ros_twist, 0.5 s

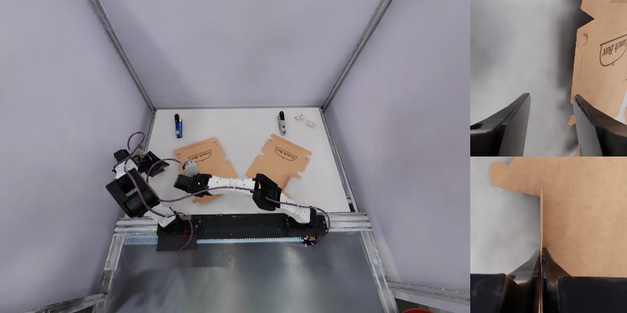R 198 228 48, 57 29 -77, 42 -91 -2, 2. L 297 402 72, 60 -36 -72, 36 -68 64, 44. Camera -140 39 951, 49 -1 -87, -3 -100 0

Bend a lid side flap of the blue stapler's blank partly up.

right_twist: {linear: {x: 0.000, y: 0.000, z: 0.000}, angular: {x: 0.00, y: 0.00, z: 0.00}}
right_gripper: {position: 0.000}
left_twist: {linear: {x: 0.016, y: -0.025, z: -0.024}, angular: {x: -0.22, y: -0.09, z: 0.00}}
left_gripper: {position: 0.044}
